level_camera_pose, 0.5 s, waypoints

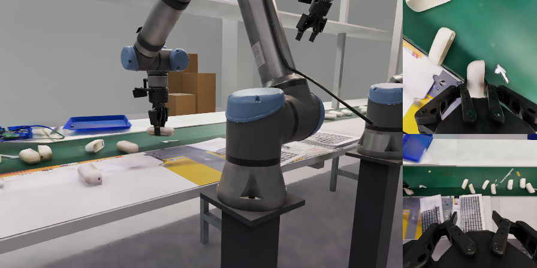R 436 -140 1286, -26 89 37, 81 -1 59, 88. L -163 218 1116, 0 100 -1, 27 1 96, 39. Camera 275, 0 20 98, 100 0 0
R609465571474589537581499559088 L459555529500600499527501596039

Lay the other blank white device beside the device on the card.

L438551490500600499554501584000
